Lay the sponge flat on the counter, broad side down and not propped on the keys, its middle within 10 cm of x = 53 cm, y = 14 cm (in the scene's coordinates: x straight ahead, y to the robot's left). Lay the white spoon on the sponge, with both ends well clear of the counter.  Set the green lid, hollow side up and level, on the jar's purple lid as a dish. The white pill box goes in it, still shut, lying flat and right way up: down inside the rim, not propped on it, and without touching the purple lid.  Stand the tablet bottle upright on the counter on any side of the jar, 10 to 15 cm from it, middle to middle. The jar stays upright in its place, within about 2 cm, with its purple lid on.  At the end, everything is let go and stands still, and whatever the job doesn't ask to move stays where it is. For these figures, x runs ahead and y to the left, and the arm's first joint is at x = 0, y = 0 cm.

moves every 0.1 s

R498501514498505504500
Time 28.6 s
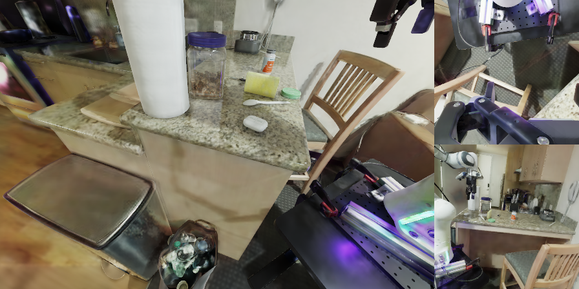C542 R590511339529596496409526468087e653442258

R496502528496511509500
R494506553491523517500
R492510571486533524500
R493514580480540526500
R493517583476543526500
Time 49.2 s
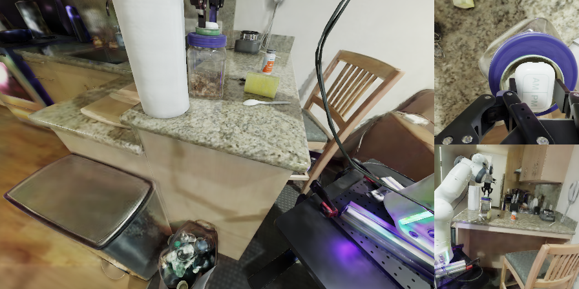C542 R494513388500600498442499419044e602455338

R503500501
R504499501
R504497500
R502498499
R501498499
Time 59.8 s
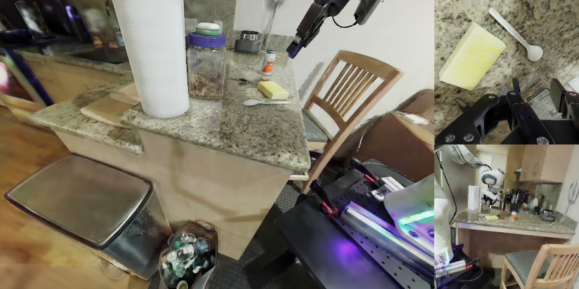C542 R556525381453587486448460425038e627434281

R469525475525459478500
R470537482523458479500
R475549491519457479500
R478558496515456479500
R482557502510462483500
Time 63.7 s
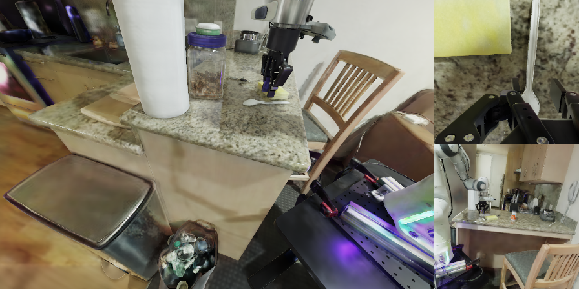C542 R544552371501600500518500402038e621434296

R501508499
R502516499
R501523499
R499528499
R496525499
R494519499498502502500
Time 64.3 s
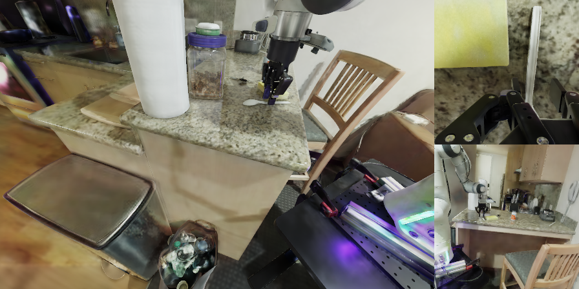C542 R546558370502600502519501402038e621434298

R493512500498502502500
R493507501
R494504502499502501462
R494503502499501501462
R494503502499501501465
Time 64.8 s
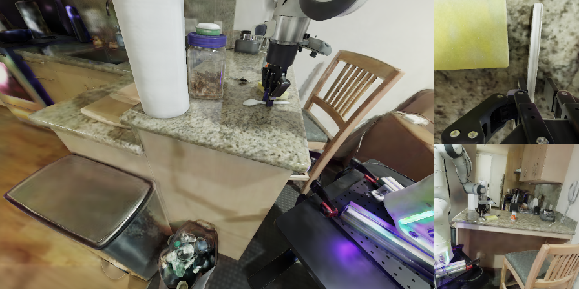C542 R546560370501600501518501402024e621434300

R494503501498501501475
R496503499498501501486
R497503499498500501491
R498491499498504500491
R499479499498507500491
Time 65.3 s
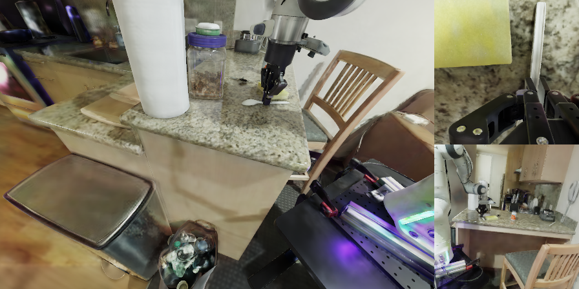C542 R544559371500600501515501401008e621434301

R502460502498521500491
R506442506499534500491
R513434514500543499491
R518433519501547499491
R523444525500549499491
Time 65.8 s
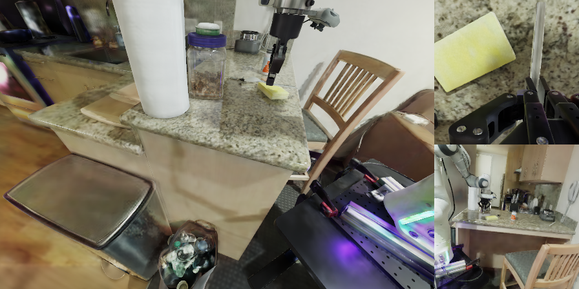C542 R546543376500600500470500405008e621434294

R526456530500550499491
R528479533499550500491
R528497535498550500491
R524520529497550500491
R517537524497549500491
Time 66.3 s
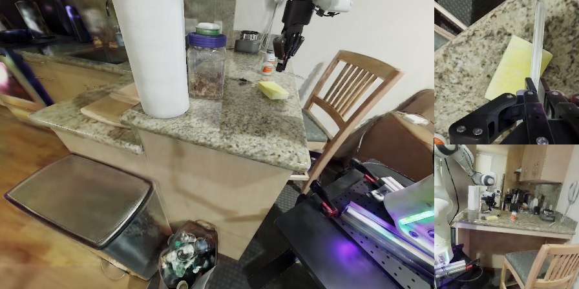C542 R556538389501600501422501438008e621434295

R506543515498541501491
R501544507499533501491
R499533501499520501491
R499521499500511500491
R500511499501505500491
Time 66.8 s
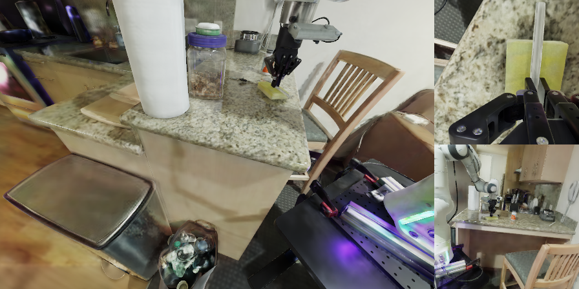C542 R557553392499600499404499474008e624435309

R501505500
R502502500
R503501500
R504500499
R504500499
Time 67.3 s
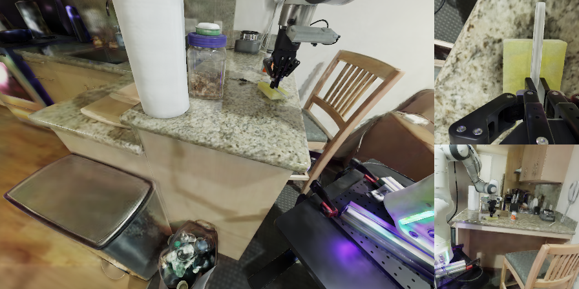C542 R556554393499600499403499475008e625435310

R504500499501500499527
R504500499501500499527
R504500499501500499526
R504499499501500499517
R504499500501500499507
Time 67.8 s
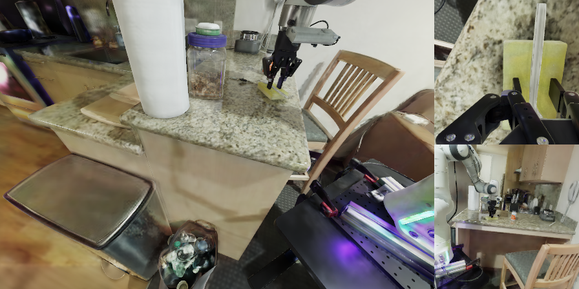C542 R556555392499600499403499475036e625435310

R504498500
R503498500
R502498500
hold
hold
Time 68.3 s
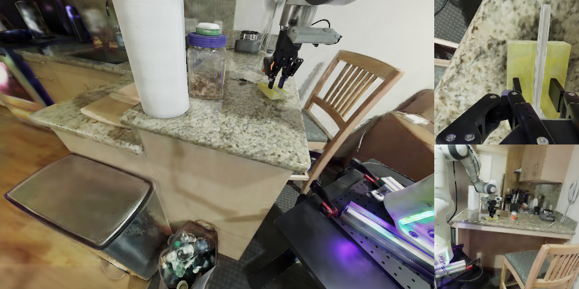C542 R557554392500600500403500475036e624435309

hold
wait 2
R499486502499496500500
R499471505499493500500
R501453526499479500540
R504440546498468500540
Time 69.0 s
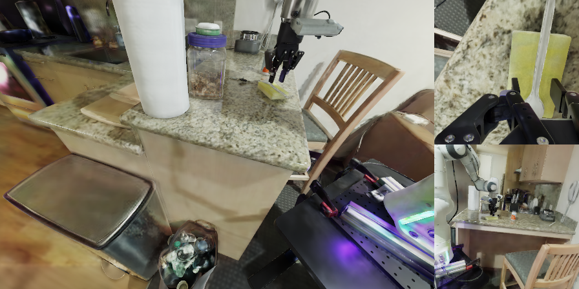C542 R557548396501600503406502465043e624435308

R507441567497457500539
R510449581496451500529
R509465590494447500520
R507479596492445501510
R505492599491447501500
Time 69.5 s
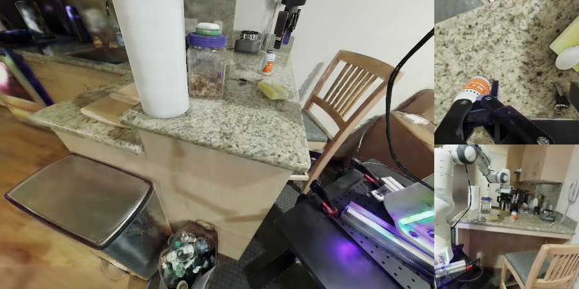C542 R563527425503600507445507417078e629439324

R503501601491448501500
R499515586491458501500
R497526570492467501500
R495529544493479501500
R495526525494487500500
